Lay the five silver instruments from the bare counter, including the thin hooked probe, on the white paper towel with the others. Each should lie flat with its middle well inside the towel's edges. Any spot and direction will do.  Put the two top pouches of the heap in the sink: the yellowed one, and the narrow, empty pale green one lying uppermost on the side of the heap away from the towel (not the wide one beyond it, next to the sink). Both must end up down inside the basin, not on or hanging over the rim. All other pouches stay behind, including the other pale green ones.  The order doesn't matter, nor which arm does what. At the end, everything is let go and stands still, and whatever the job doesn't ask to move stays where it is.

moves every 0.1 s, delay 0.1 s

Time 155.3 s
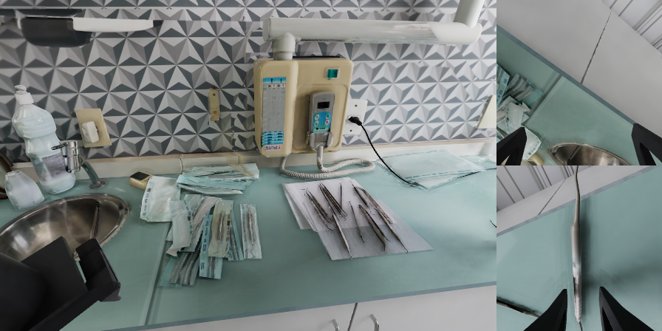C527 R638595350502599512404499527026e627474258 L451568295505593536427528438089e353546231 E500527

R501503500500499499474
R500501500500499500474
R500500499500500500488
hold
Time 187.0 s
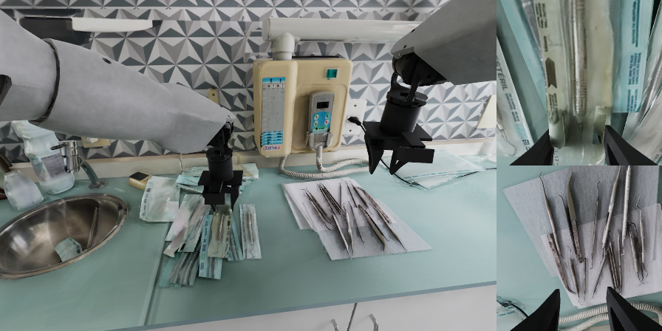C527 R567560368502599512401500515039e595461267 L481596383501600499400501503041e423498302 E500527

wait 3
L500495500
L500492500
L500482500
L501475498e508480490
L501465496e507474485
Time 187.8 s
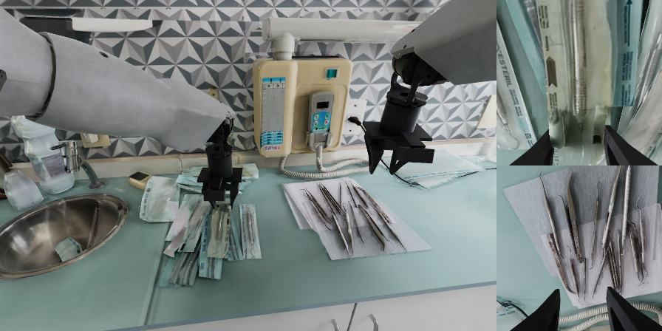C527 R567560368502599512401500515039e595461267 L480591383500600499400500503041e423495300 E500527

L502458494
L504452490
L500451489
L502459489
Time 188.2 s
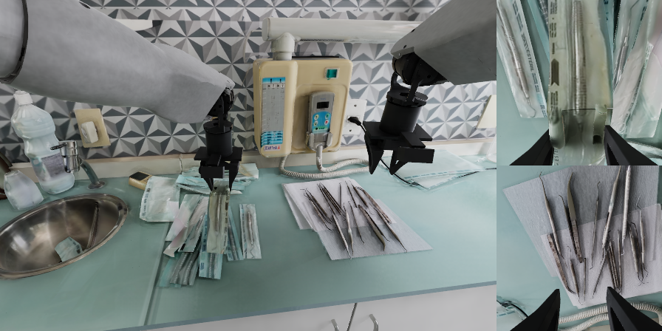C527 R567560368502599512401500515039e595461267 L483573379498600500400498505041e423488295 E500527

L495469492
L493482495
L500488496
L500495498
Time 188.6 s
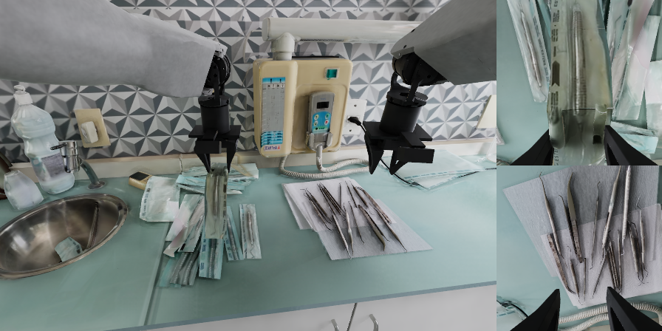C527 R567560368502599512401500515039e595461267 L481564377500600500400500503041e416489293 E500527

L501499498
hold
hold
hold
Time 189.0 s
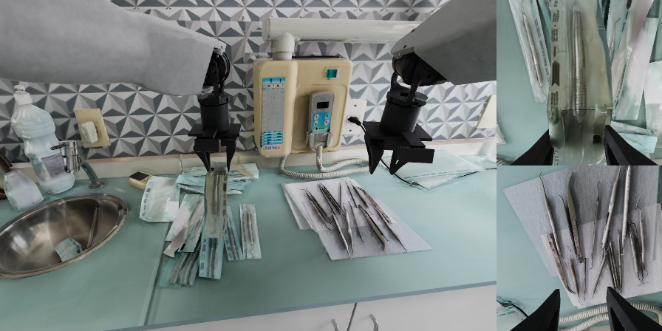C527 R567560368502599512401500515039e595461267 L481563377500600500400500504041e415489292 E500527

hold
L496500499
L491500499500498500500
L479500498501496500500
L468500498502494500500
L453498497503492501500
L445496496503490501500
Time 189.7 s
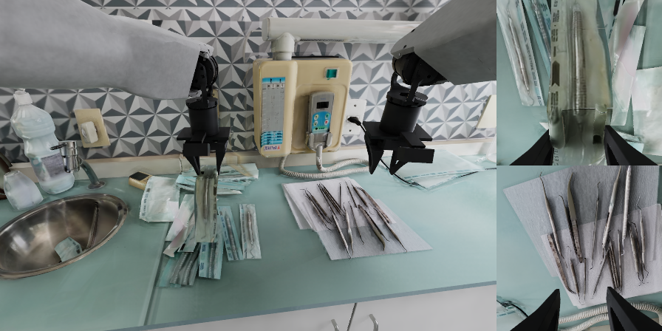C527 R567560368502599512401500515039e595461267 L471565375499600501400499497041e408490288 E500527

L437495495503489500500e453515474
L433496494504488500500e450520473
L428499493504487499500e450522469
L422501492503486500500e453521467
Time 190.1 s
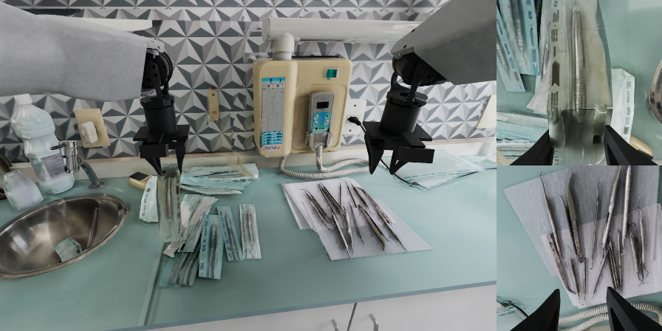C527 R567560368502599512401500515039e595461267 L447564373498600505402499482041e393495279 E500527

L423498493504486500500
L429497494504487500500
L433496494504488500500
L434497494504488501500
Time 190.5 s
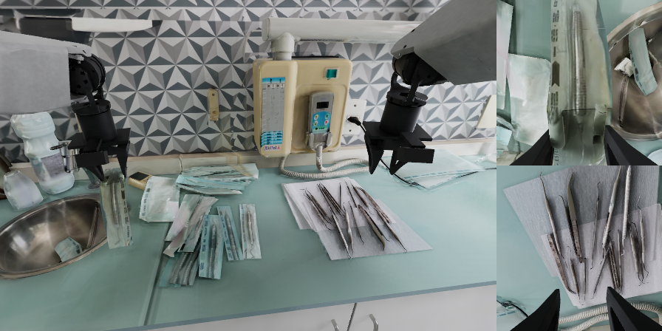C527 R567560368502599512401500515039e595461267 L418565370496600508406499465041e378503267 E500527

L433498494504487501500e472526473
L433500494504487500500e474528475
L442523498505490500500
L453542501506492502500
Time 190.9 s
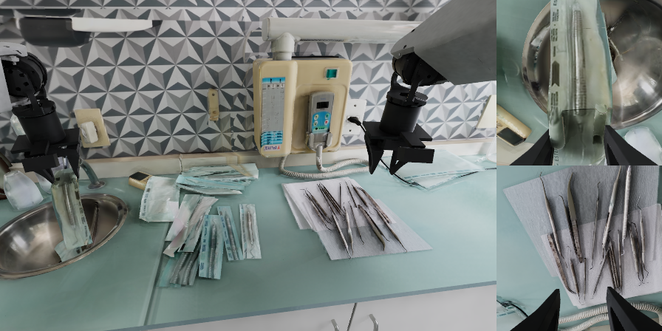C527 R567560368502599512401500515039e595461267 L392566369491599514413499450041e368513258 E500527

L476556503506496502500
L489563503504499503500
L497555504
L497545504501500501500
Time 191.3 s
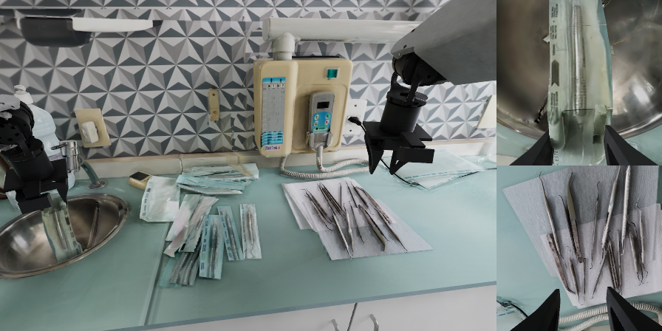C527 R567560368502599512401500515039e595461267 L385588371487597520415500447041e364523256 E500527

L496537505
L495534505
L495533506e506495512
L494535506e508492514
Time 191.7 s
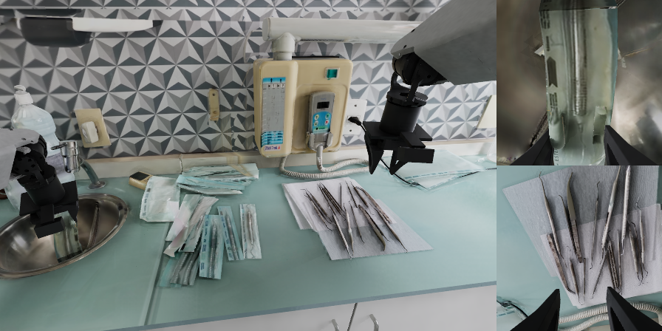C527 R567560368502599512401500515039e595461267 L384602373488597522415502447041e364526259 E500527

L495529507
L498525510
L497522505
L497519501e509489511
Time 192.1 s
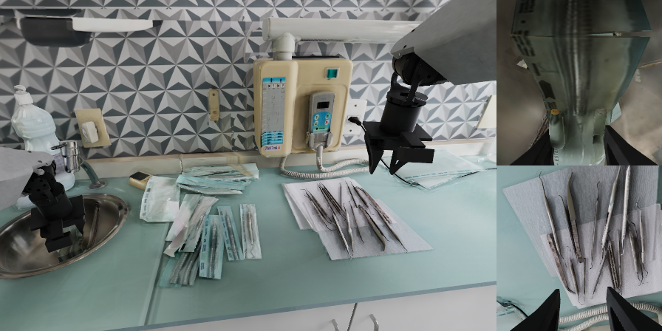C527 R567560368502599512401500515039e595461267 L383613376487597522415500447041e366524263 E500527

L498509501e508487508
L500496504
L504489507
L500496503
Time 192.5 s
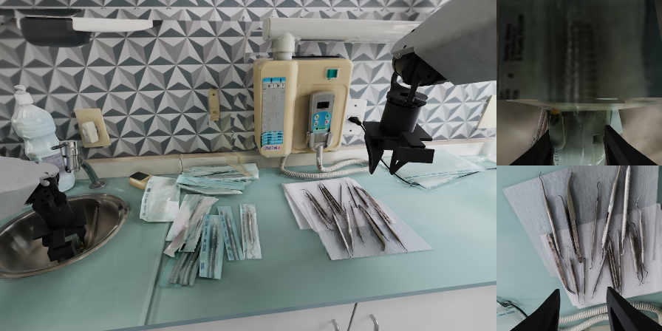C527 R567560368502599512401500515039e595461267 L382615376487597522415500447041e368523266 E500527

hold
hold
hold
hold
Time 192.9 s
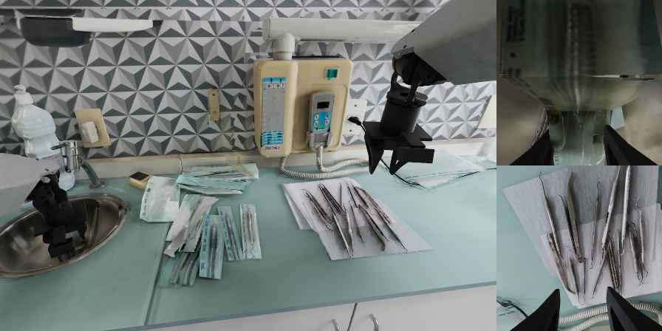C527 R567560368502599512401500515039e595461267 L382615376486597522415500447041e368522266 E500527

L500500499500500500516
L500500500500500500516
L500500500500500500510
hold
